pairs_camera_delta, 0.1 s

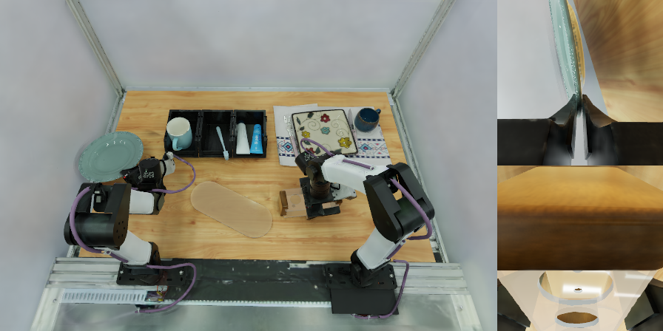R 198 130 1003, 17 49 85, 11 85 -51, 84. L -407 24 998, -60 -39 70, 26 73 63, 7. Camera 947, -1 -51 -86

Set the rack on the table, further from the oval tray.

R: position x=-2 y=-4 z=+1 rotation rx=+0.0 ry=-0.2 rz=+0.1 | L: position x=+0 y=-35 z=-54 rotation rx=+3.3 ry=-2.6 rz=-0.2 grip=-7
